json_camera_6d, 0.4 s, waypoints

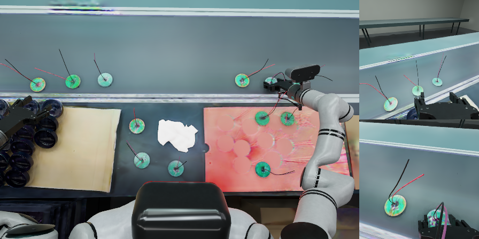R 383 -150 906, -17 -38 91, 97 -24 8, 55. L -439 -46 682, 30 -62 73, 92 38 -6, 64. Camera 863, 3 -21 -98
{"right": {"position": [0.383, -0.150, 0.906], "rotation": [-0.188, -0.892, -0.410, 0.968, -0.240, 0.078], "gripper": 0.055}, "left": {"position": [-0.439, -0.046, 0.682], "rotation": [0.239, -0.691, -0.682, 0.924, 0.377, -0.059], "gripper": 0.064}}

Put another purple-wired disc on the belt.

{"right": {"position": [0.383, -0.154, 0.914], "rotation": [-0.183, -0.892, -0.413, 0.968, -0.236, 0.081], "gripper": 0.064}, "left": {"position": [-0.439, -0.046, 0.682], "rotation": [0.239, -0.691, -0.682, 0.924, 0.377, -0.059], "gripper": 0.064}}
